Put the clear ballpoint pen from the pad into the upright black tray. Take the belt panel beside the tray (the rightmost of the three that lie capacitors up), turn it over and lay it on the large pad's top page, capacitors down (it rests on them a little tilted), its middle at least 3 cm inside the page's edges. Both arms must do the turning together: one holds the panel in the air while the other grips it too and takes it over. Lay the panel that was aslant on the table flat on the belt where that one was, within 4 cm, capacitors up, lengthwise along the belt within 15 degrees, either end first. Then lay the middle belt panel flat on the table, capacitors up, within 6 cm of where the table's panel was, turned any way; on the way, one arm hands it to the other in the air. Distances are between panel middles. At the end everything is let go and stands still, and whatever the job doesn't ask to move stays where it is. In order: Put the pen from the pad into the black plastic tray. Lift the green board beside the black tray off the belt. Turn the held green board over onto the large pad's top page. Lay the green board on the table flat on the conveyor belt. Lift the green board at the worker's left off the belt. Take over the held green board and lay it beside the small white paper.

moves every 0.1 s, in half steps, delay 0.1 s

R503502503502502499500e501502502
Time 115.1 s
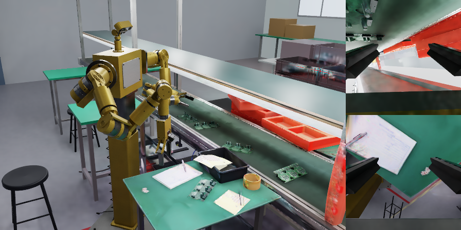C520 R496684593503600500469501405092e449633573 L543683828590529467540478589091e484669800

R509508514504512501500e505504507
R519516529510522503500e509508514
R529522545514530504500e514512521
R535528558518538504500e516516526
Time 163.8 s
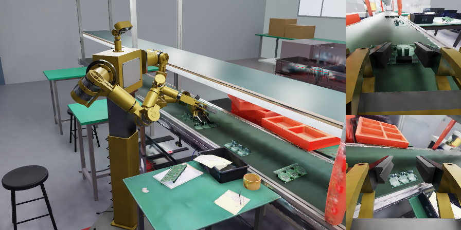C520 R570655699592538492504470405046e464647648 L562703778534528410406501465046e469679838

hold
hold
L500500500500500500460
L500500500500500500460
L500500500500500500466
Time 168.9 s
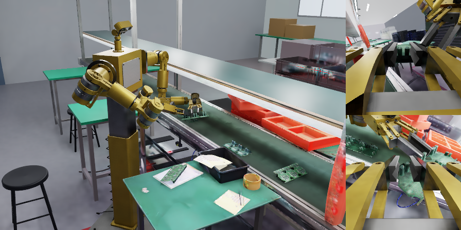C520 R528675745574542552565471430020e470641629 L541673740494504400402518507025e481678825

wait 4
L500500500500500500515
L500500500500500500515
L500500500500500500514
hold
hold
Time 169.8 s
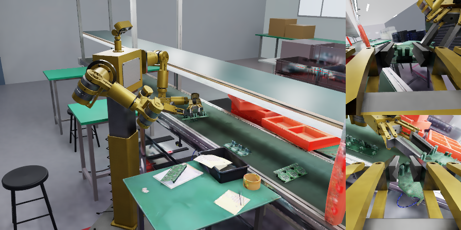C520 R528675745574542552566471430020e470641629 L540673740494503400402518507038e482678825

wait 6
L499474509494502502500e506498498
L492428524485502501500e510498492
L490422527485502499500e507496491
L494464513493502498500e505498496
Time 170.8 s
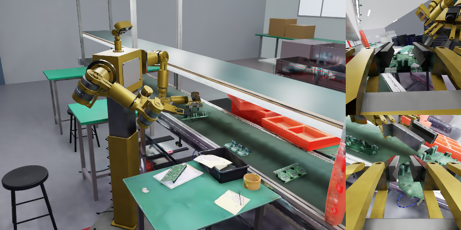C520 R528675746574542553566471430021e470641629 L539664743492497400402518507038e482678824

L501494504
hold
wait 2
R523502475503510501490e497504492
R582504397510536505490e485520469
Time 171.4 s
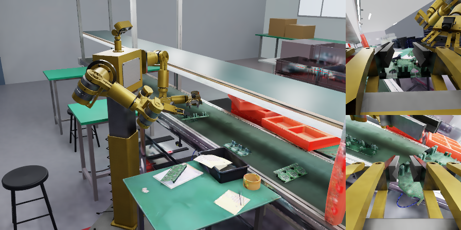C520 R529675744575542552565472429021e469642628 L538661744491495401402518508039e483678824

R644514285519568506490e468538439
R668528171525596504490e451550416
R590526281511560502490e466530446
R563526236512566498490e457530439
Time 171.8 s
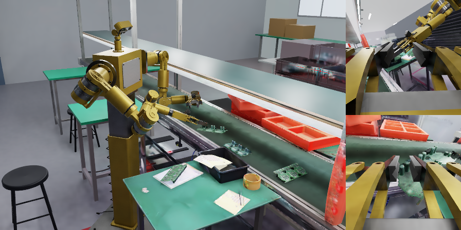C520 R557677699591539515522485404020e463648617 L538661744491495400402518508039e483678824

R547512297511552496490e467522454
R525516211508568493490e455524438
R513506285508552493490e465516455
R480500229502562489490e457516443
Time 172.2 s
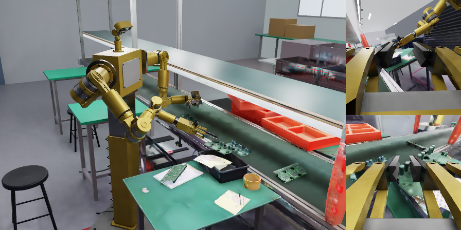C520 R566678647591535477477495403020e455653607 L538661744491495400402518508039e483678824

R444476146504584475490e441518430
R454488274499552485490e460510453
R451488343499536490490e470504464
R452476360499534485490e474502469
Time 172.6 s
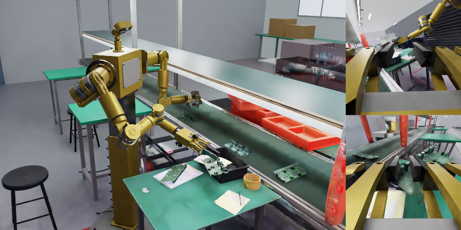C520 R558675594576525440438502422020e447656597 L538661744491495400402518507039e483678824

R473490429498516494490e485500482
R493500487
hold
hold
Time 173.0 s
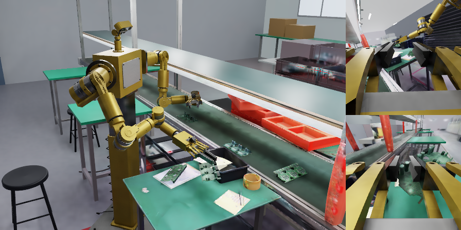C520 R553673581570522432430505429020e443657594 L538661744491495400402518507039e483678824

hold
R486564507503500509490e486514507
R449680523512500523490e459542523
R431704527514500527490e450546526
R456608514506500517490e473524514
R486526503
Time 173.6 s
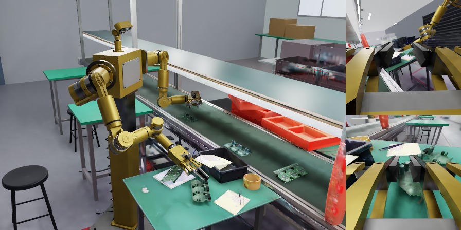C520 R544703584566536434429500429020e438662596 L538661744491495400402518507039e483678824

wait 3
R501502502
R500504500
R500506500
R500504500
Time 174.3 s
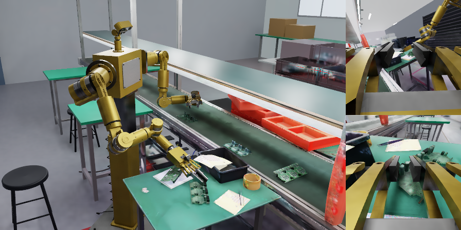C520 R543704585566537434429500429020e437663597 L538661744491495400402518507039e483678824

R500504500
R500506500
R500506500
R501504502
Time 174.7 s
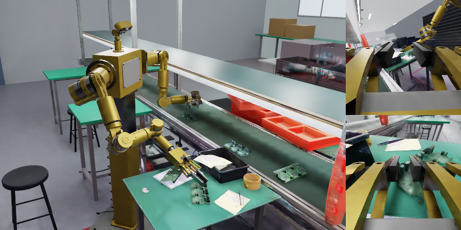C520 R544705585566536434429499429020e437663597 L538661744491495400402518507039e483678824

R499506503
R498506501
R500506500
R500500500
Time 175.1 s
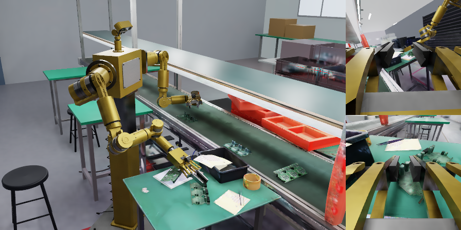C520 R544705584566536434429499429020e437663597 L538661744491495400402518507039e483678824

R500500500
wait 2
R500500500500500500529
R500500500500500500529
R500500500500500500525
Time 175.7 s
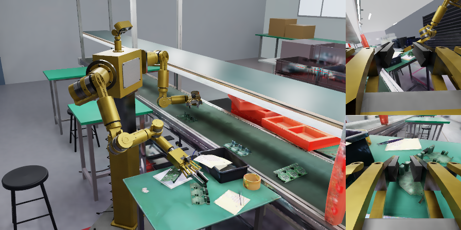C520 R544706585566536434429500429031e437663598 L538661744491495400402518507039e483678824

R500500500500500500507
hold
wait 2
R500470500
R500440500
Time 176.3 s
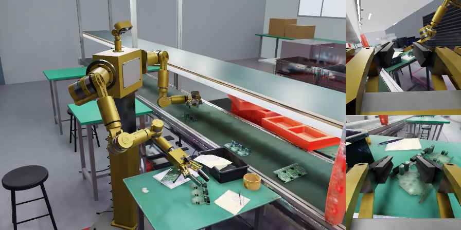C520 R543705585566537434429499429046e437663597 L538661744491495400402518507039e483678824

R504416499
R504406499
R504442499
R504480499
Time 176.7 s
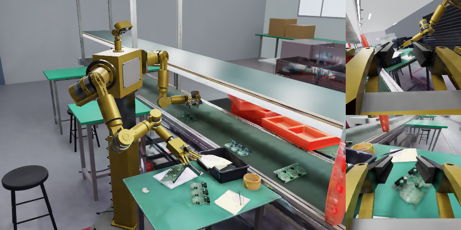C520 R543690585566537434429499429046e440659594 L538661744491495400402518507039e483678824

R502500499
hold
hold
hold
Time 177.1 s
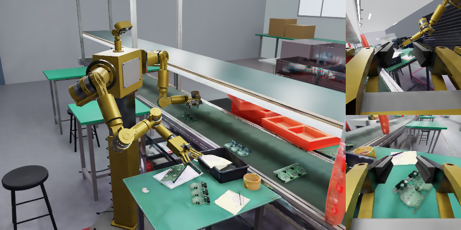C520 R544689585566536434429500429046e441658594 L538661744491495400402518507039e483678824

hold
hold
hold
hold
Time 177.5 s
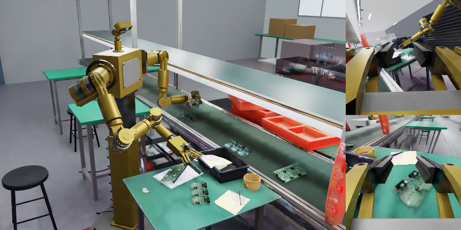C520 R544689585566536434429500429046e441658594 L538661744491495400402518507039e483678824

hold
hold
hold
hold
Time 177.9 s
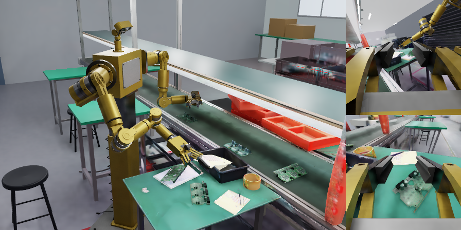C520 R544689585566536434429500429046e441658594 L538661744491495400402518507039e483678824

hold
hold
hold
hold
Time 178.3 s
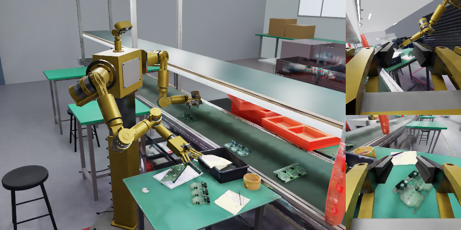C520 R544689585566536434429500429046e441658594 L538661744491495400402518507039e483678824

done
